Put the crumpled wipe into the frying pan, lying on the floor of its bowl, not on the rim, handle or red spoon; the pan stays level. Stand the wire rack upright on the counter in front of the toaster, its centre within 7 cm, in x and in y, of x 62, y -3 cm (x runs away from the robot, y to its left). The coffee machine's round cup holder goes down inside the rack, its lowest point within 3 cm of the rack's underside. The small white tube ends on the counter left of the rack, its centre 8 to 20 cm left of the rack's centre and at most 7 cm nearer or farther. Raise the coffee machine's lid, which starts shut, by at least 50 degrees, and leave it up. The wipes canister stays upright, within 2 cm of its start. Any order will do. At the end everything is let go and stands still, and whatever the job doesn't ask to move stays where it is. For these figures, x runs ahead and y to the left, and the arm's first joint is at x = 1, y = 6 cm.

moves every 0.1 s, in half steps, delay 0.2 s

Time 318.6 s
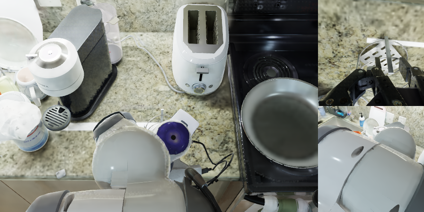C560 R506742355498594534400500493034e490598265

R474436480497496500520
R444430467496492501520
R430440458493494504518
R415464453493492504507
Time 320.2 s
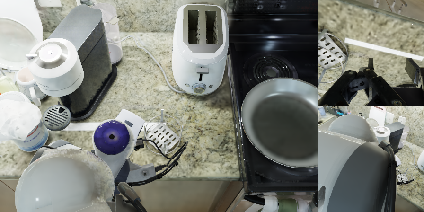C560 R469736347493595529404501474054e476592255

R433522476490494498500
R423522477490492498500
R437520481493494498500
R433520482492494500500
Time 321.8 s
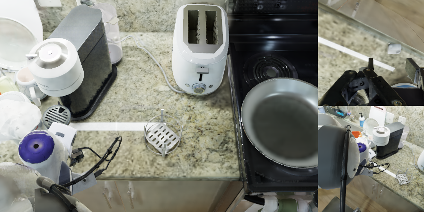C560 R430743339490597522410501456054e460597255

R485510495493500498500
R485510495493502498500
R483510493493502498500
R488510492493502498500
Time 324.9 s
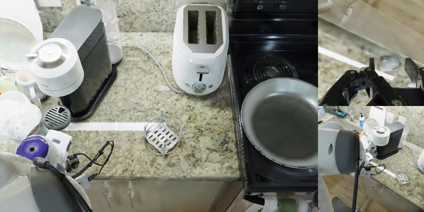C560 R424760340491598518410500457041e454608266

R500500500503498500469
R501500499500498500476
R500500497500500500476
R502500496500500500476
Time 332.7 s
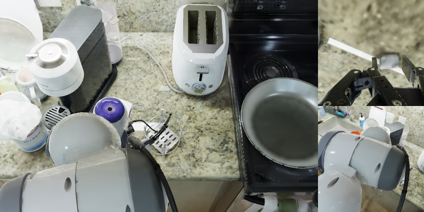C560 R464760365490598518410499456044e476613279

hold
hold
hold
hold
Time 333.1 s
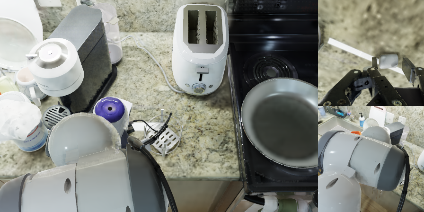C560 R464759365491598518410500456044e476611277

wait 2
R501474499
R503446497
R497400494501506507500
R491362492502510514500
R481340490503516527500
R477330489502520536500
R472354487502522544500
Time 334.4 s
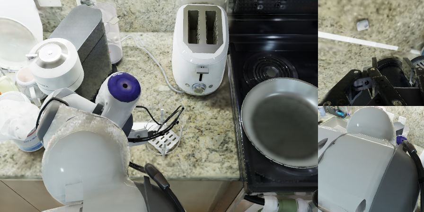C560 R457723365467591523407473474044e483595260

R470496503505524544500
R471498507506524546500
R471498510506524546500
R472498514506524546500
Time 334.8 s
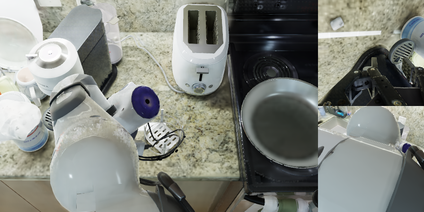C560 R451721364449581531414451486044e487593258

R475502514506526546500
R475502514506526546500
R475504514506526546500
R474504513506526546500
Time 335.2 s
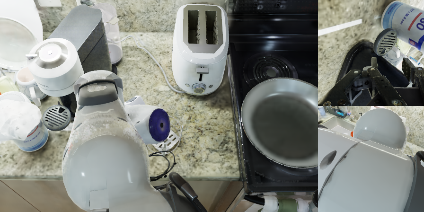C560 R446719365436565540428431497044e489594259

R474504513505526544500
R475514511503528546500
R477526510503528546500
R475550509503528546500
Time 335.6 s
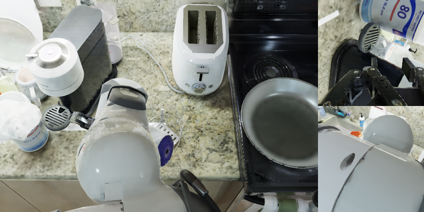C560 R441717366428547551447415504044e492596262

R475572509503528546500
R478590509503526540500
R482594510504522534500
R489590512503518527500
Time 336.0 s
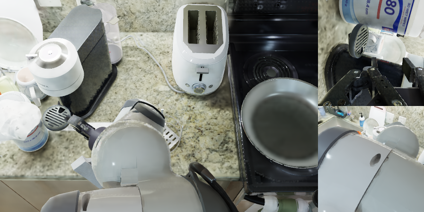C560 R436723366427529562470405509044e496602269

R493576517503514521500
R497558521502512514500
R499548520501510510500
R500542518501508507500
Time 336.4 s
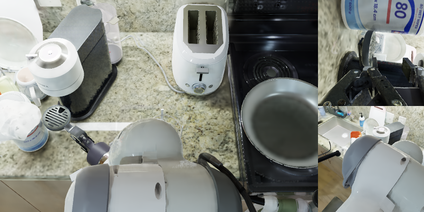C560 R434733365428519567483402510044e500611277

R499538517503506506500
R499538514503506506500
R501540513501506504500
R502540511501506504500
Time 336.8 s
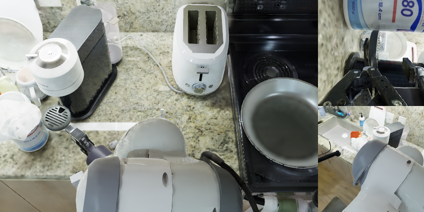C560 R433736366429516569487401510044e501616281

R502540511501506504500
R502534511
R502528511
R504524510
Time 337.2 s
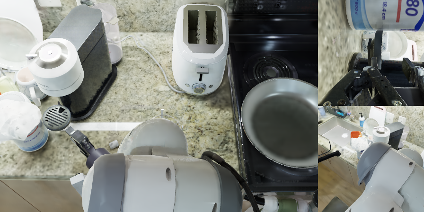C560 R433739366430514570490401510044e502619283

R504520510
R504516507
R503512506
R500506503
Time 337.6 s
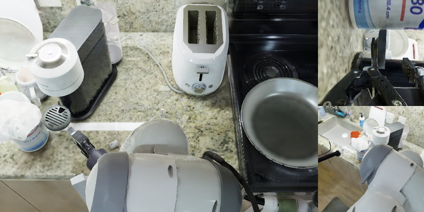C560 R433741367431514571490401510044e503621284

hold
R496498498
R496496498
R499496499
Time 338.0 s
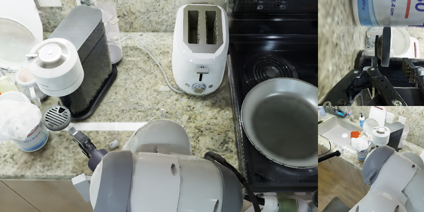C560 R433742368431513571491401509044e504623285

hold
hold
hold
hold
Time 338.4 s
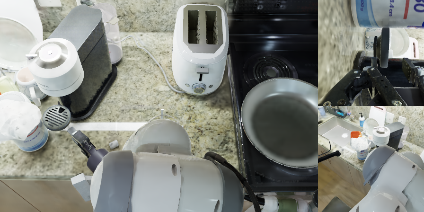C560 R433742368431513571491401509044e504623285

hold
hold
hold
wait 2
R482500516
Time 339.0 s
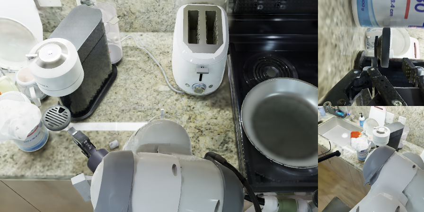C560 R433742368431514571490401510044e504623285

R464504532
R454508541
R449514545497500500500
R455520540
R466524533
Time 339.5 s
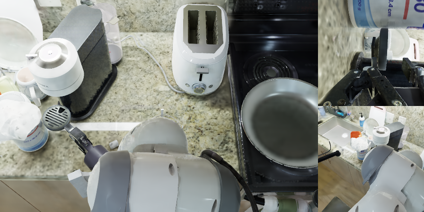C560 R429741371431514571489401509044e502623285

R479522524
R489522518
R495520512
R497518511
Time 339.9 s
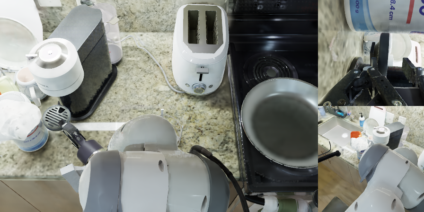C560 R425741374431515571488401509044e499625287

R495516510
R497516508
R495514507497500503460
R496510504497500503460
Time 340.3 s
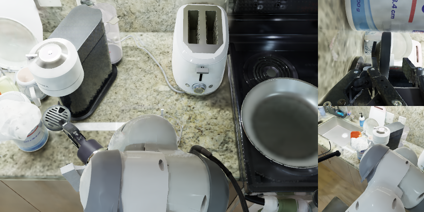C560 R425742375431515571489401510044e499626287

R497506503499500501460
R499502501500500500469
R503500500500500500479
R504500499500500500483
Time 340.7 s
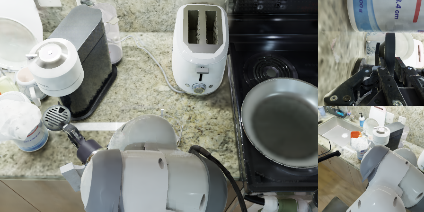C560 R424744376431515571490401511017e499627288

R504500499500500500483
R503500497500500500483
R503500497
R503500497
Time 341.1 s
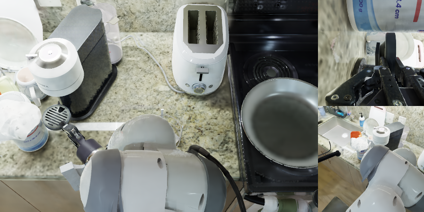C560 R424744376431514571490401511017e499626288

R503500497
R503500497
R511480485
R518462476
R528452456
R533444444
R532442439
R527444443
R521450452
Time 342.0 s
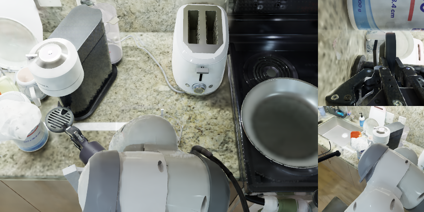C560 R428741371432517571489401512016e500622285

R514454458
R509456465505498503490
R507460469505498503490
R506460471505496503490
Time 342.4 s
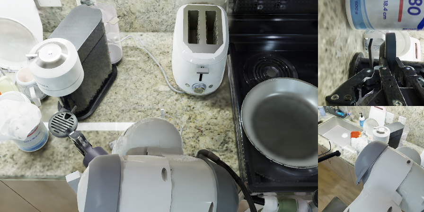C560 R432738366432517571489401513016e501617282

R507462472505496503490
R506462473505496503490
R504464475505496503490
R500468479505496503490
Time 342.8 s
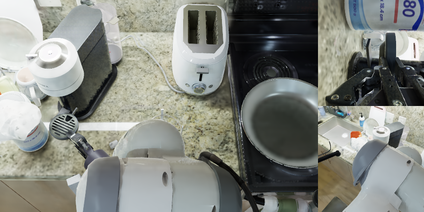C560 R433736364432517572489401513016e501615280

R498470483505496503490
R496472487505496503490
R495472488505496503490
R496472490505496503490
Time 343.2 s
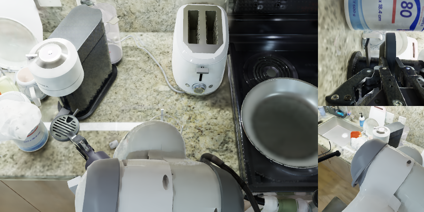C560 R434736362432517572489401513016e501614279

R496474490505496503490
R496476490503496503490
R496482493
R495488494
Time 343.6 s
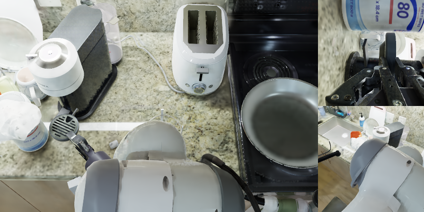C560 R434734362432516571489401511016e501613278

R495494497
R494500500
R499502501
R500504503
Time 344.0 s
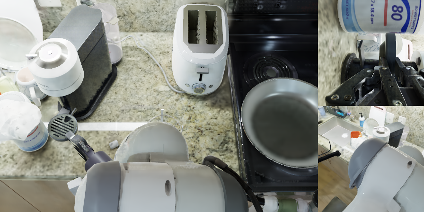C560 R434732361431515571490401511016e502611277

R500504503
R500504503
R500504503
R500504503
R500504503
R500504503
R500504503
R521490497498500491490
R543478491498500483490
R580454479493500468490
R611430468491500457490
R618422464490500453490
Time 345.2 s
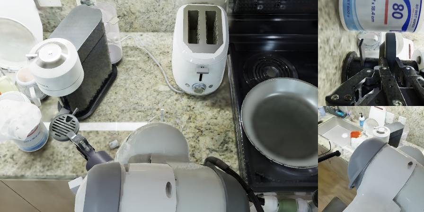C560 R437731361432519571485402512016e501608274

R614420462491500454490
R603428462491500457490
R570450467493500471490
R568460474493500471490
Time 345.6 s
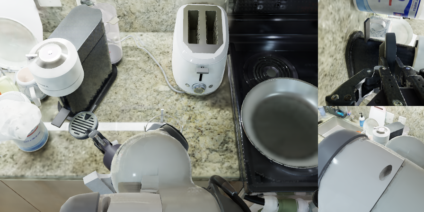C560 R454723359438536569464408516016e498596261

R575470479492500470490
R586472485492500467490
R594472494492500464490
R598472501494500463490
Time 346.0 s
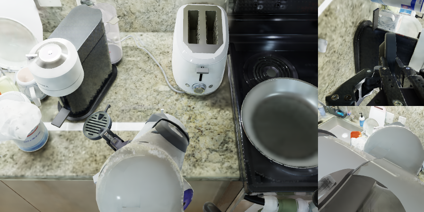C560 R465718357443548567451415519016e494590251

R595476507494500463490
R595482517494502463490
R594488524494502463490
R592494528492502464490
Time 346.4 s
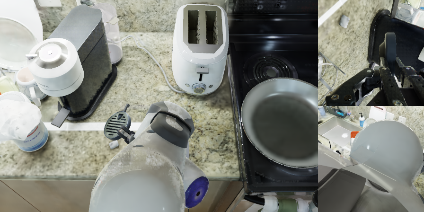C560 R479716356453560565436426522016e493588247

R592500533492500464490
R593508541492500464490
R590516543493500466490
R582522544493500468490
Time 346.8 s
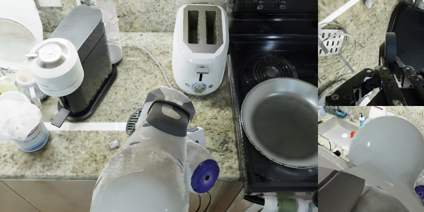C560 R493715359465570562424440525016e493588247

R576526542493500471490
R549544534495502480490
R525562526496502487490
R508580517499500493490
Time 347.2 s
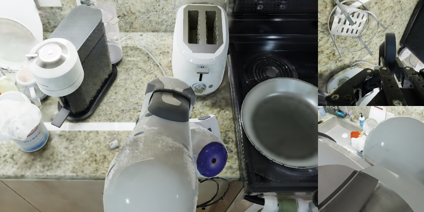C560 R505717364476576561416452527016e496590251

R502590511500498494490
R504572513500498494490
R505564514500498494490
R503554516502500493490
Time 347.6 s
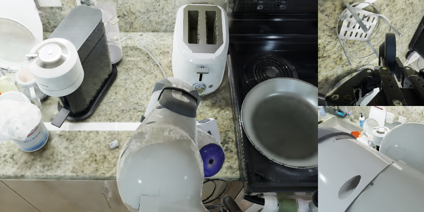C560 R505728364476577559416453528016e498594258

R502544514503500495490
R499542511503500495490
R499538511503498495490
R499534511503498495490
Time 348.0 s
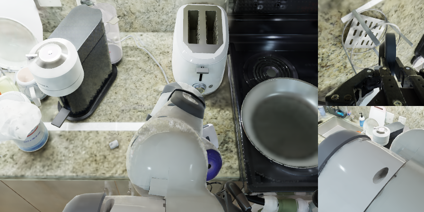C560 R505735364477577559416453528016e500598263

R499526511503498495490
R499522511
R498520510
R498522510
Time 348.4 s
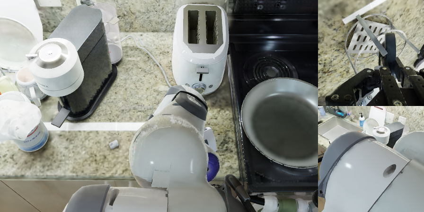C560 R505738364477577559416454528016e500600265

R498524510
R498522510
R498516510
R499512511
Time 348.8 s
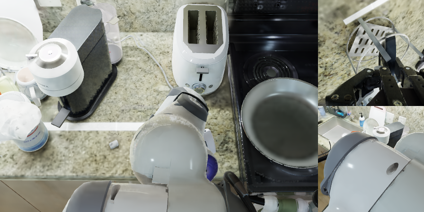C560 R505741363478578559416454529016e500601267

R499506511
R499504511
R499504511
R499504511
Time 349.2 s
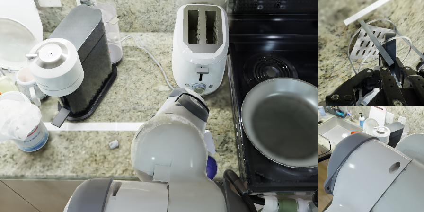C560 R505742364478578559416454529016e500601267

R498504510
R498504507
R500504503
hold
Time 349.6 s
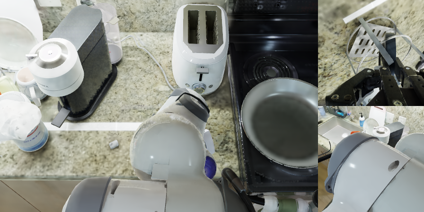C560 R504742365478577560415455527016e500602268

hold
hold
hold
hold
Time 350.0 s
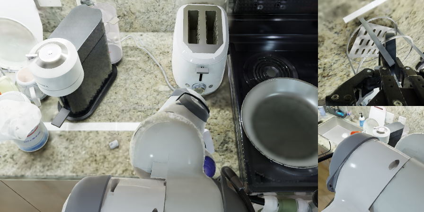C560 R504743365478577560415455527016e500602269

hold
R499498499500500500515
R499498499500500500515
R499498499500500500515
R499498499500500500508
hold
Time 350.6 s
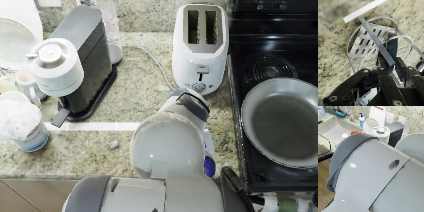C560 R504743365478577560415455527031e500602269

hold
hold
hold
hold
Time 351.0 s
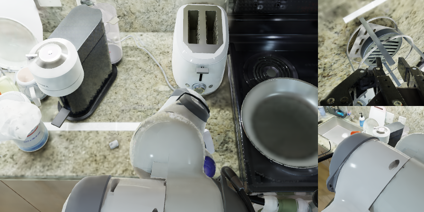C560 R504743365478577560415455527031e500602268

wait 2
R504474486
R510452472
R506414447496502504500
R502384421491502508500
R473376406482506516500
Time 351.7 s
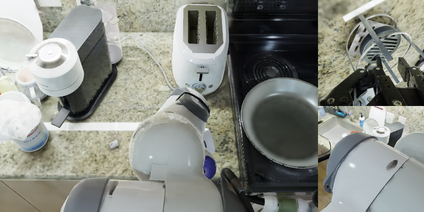C560 R505739364479577561415455527031e499599264

R465402416484506515500
R438414413476508518500
R446444428479508516500
R435448440473510521500
